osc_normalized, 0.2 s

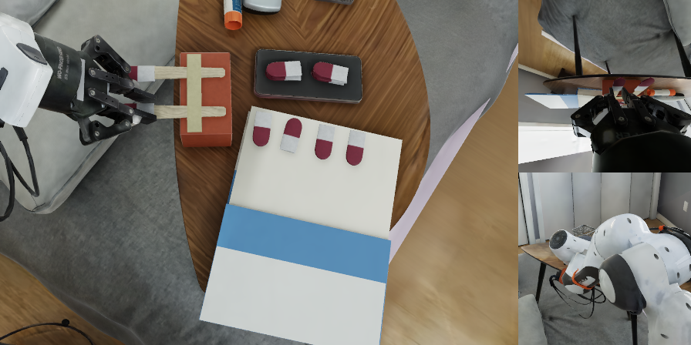R 532 -321 47, 12 -61 -78, 99 17 1, 25. Camera 299 -480 629, 27 0 -96, 10 -99 3

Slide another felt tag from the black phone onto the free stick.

[-0.002, 0.003, 0.000, 0.000, 0.000, 0.000, 0.08]
